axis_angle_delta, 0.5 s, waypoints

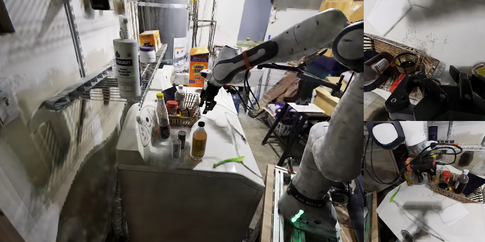R 521 -209 148, 27 2 -96, -64 75 -16, 58. Camera 267 662 621, 33 -78 -53, -90 -42 6

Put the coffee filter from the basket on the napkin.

position: 9.6 -10.0 -1.1; rotation: -0.13 -0.72 0.69 15.2; gripper: 4.2
